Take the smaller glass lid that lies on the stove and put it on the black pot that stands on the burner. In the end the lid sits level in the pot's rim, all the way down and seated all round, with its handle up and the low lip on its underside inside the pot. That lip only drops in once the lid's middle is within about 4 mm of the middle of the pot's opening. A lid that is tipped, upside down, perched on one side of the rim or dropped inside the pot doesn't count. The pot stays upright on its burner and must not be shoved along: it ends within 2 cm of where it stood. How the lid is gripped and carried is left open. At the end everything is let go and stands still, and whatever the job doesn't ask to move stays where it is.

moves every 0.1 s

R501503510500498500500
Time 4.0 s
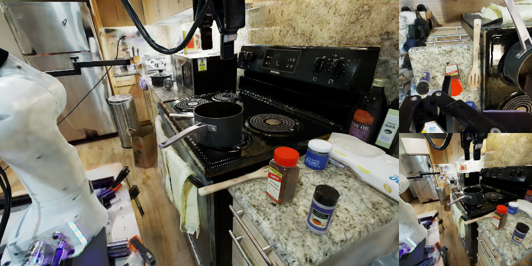C527 R509508345503599514468488594088e388447323

R502505519499496500500
R504509532499494500500
R506511541499493499500
R508513547499492499500
R508514549499493499500
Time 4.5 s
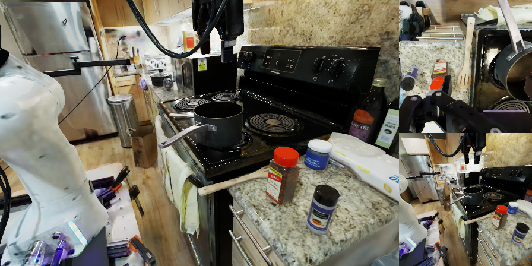C527 R510511356502599511459491591088e390446323

R508514549500493499500
R508514548500493500500
R508514548500493500500
R508514548500494500500
R508513549500494499500
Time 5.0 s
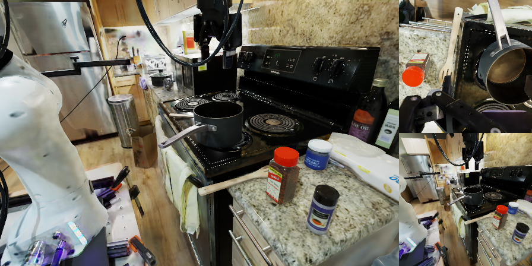C527 R511517371501600510450492586088e396443325

R509512549500494499500
R509511549500493500460
R510511549500493500460
R511511549500493500460
R511512550500493500471
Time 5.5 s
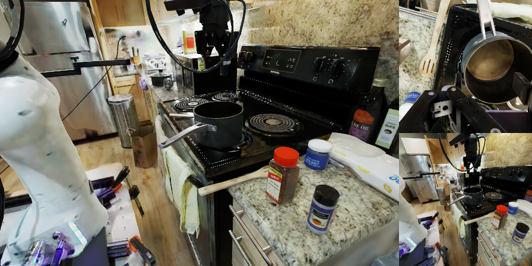C527 R512523390501600508440494580059e405441330

R511512550500493500482
R511512551500493500492
R511512551500493500500
R511513551500493500500
R511514551500493500500
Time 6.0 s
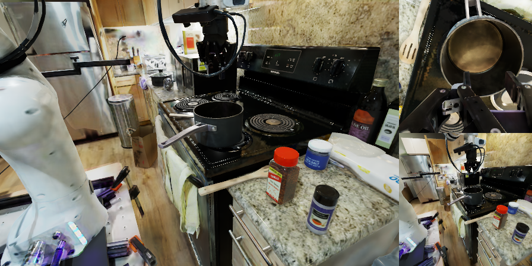C527 R513529406501600506431496573046e414440337

R511514551500493500500
R511515551500493501500
R511515551500493501500
R512516550500492501500
R512516550500492500500
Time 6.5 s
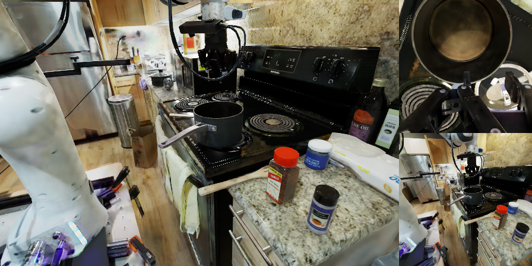C527 R515534421500600504425497566046e423440345

R512517550500492500500
R512517549499491500500
R513518548499491499500
R514519548499490499500
R515521546498490499500
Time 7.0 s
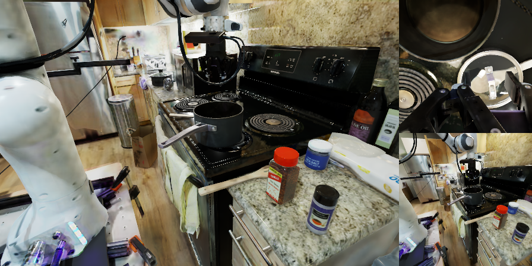C527 R515542440499600503419497558046e434444355

R515522545498489499500
R515524544498489498500
R515525544498489498500
R514527543498489498500
R514527540498489498500
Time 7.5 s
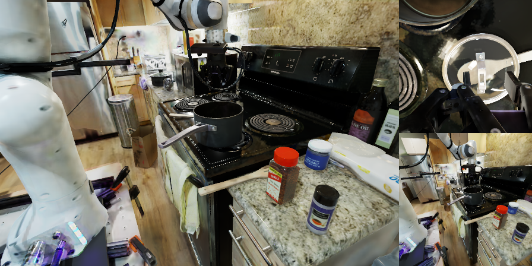C527 R517552454499600501413498549046e442450366

R513521531499492498500
R513520525499494499500
R512517520500496499500
R511516518500497498500
R509514516500497498500
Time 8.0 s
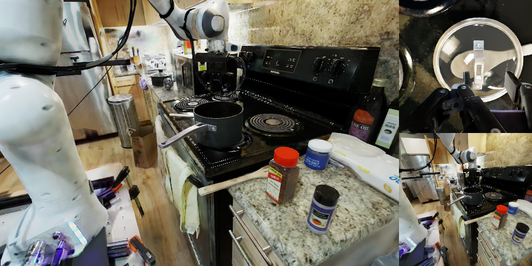C527 R518560462498600500411498545046e448455372

R508513513500497498500
R507511510
R507509508
R507508506
R506508506
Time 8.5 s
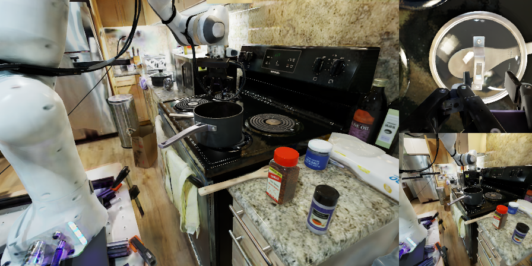C527 R519565464498600500410498544046e450457375

R506508506
R506506506
R505503505
R505501504
R505499504
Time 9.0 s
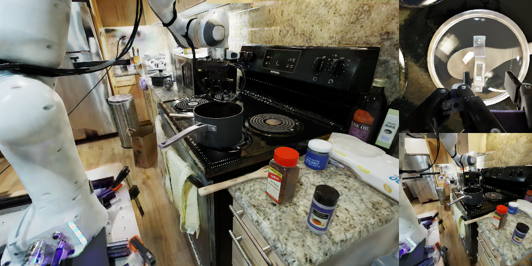C527 R519567465498600500410498543046e451458376

R505499504
R505499504
R504499503
R503500502
R502500501
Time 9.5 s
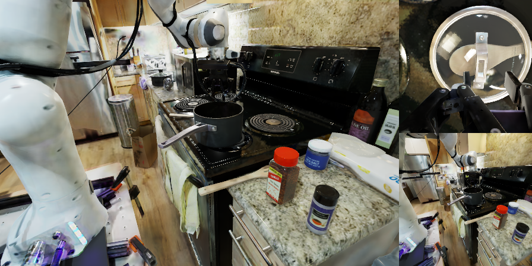C527 R520566465500600500409500542046e451458376

hold
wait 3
R500509500501500503500
R500519500501500505500
R500525500502500506500
R500528501502500506500
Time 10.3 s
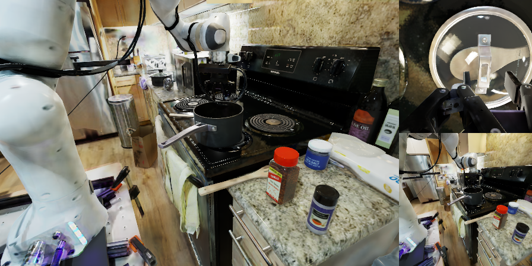C527 R521571465498600499410499543046e452460377

R499524502503500505500
R498519504503500504500
R497513504503500503500
R496508504503500503500
R496504503503500503460
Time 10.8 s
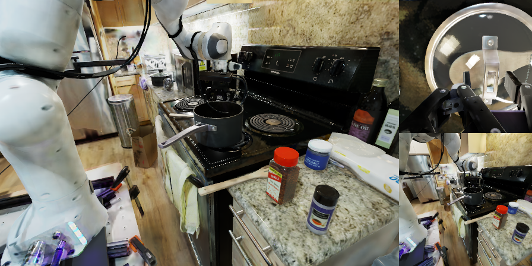C527 R521578465497600499410498543045e455463379

R496501502503500503460
R496500502503500503460
R496499502502500503467
R496499501502500503477
R496499501502500503482
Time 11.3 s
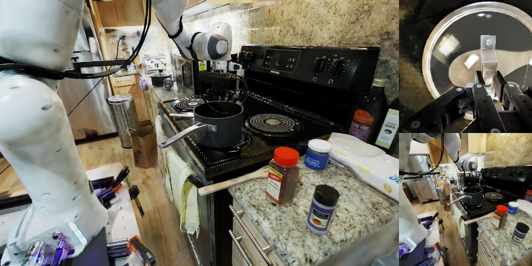C527 R521579465497600500410497543018e455463379

R496499501502500503482
R496500500502500502482
R496500500
R497500500
R497500499
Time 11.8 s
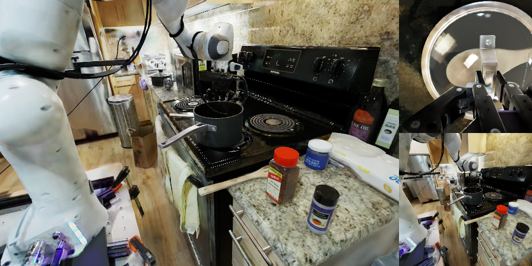C527 R521578466494600502410494543018e455463379

R498500499
R499492498
R500484498
R500471497
R501458497
R501445496
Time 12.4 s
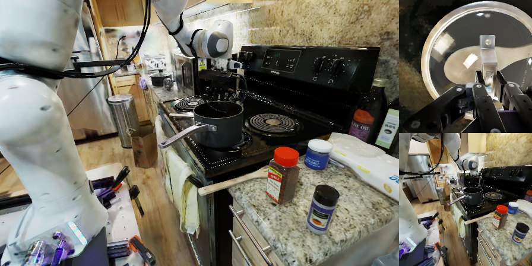C527 R520575467494600503410493543018e455462378

R501437496
R501434495
R501435493
R500438489498500499490
R500441485
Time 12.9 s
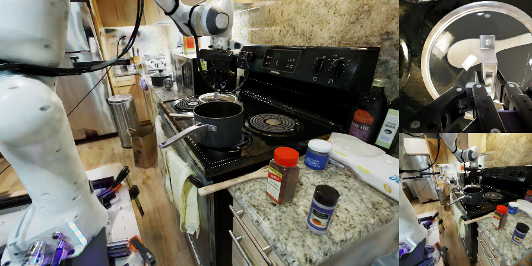C527 R520557466494600503410494542018e451457374

R499445477498500498490
R499448471
R498453462
R496459454498500498490
R494467448
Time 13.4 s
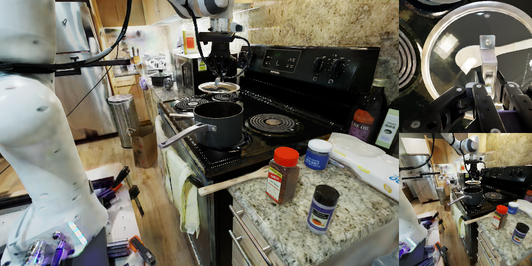C527 R520542459496600502409495542018e446452368

R492472444498501498490
R491478441
R490482440499501498490
R490485440
R490487441500501497490
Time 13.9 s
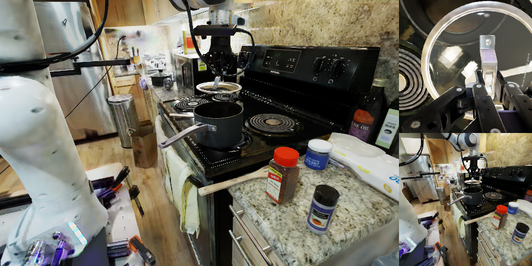C527 R519538439496600500409496542018e437445357

R492489443500501496490
R493490447501501495490
R495490460501501495490
R496489464501500496490
R497489469501500496490
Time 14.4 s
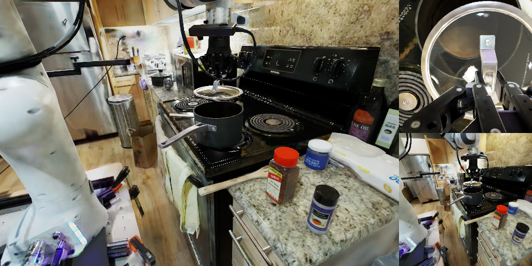C527 R516538424497600499409497542018e428442349

R499489471501500496490
R500489473501501496490
R501489476501501497490
R501488480501501497490
R502488483501501497490
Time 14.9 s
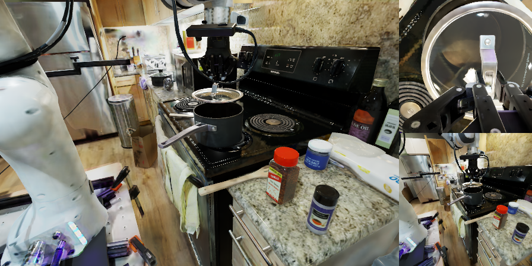C527 R515538416497600499409497542018e424441346

R503488485501500497490
R503488485501500497490
R503488485501500496490
R503488487501501496490
R504488490501501496490
